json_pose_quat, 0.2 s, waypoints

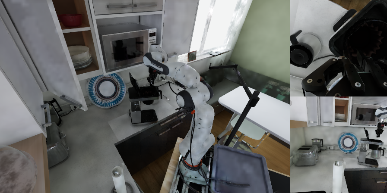R 473 -350 573, 4 1 -100, 15 99 2, 25. Camera 72 612 1208, 35 -72 -60, -90 -44 0
{"arm": {"position": [0.473, -0.350, 0.573], "rotation": [0.021, 0.073, 0.997, 0.008], "gripper": 0.025}}

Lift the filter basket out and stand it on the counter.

{"arm": {"position": [0.469, -0.350, 0.576], "rotation": [0.001, 0.088, 0.996, -0.001], "gripper": 0.024}}
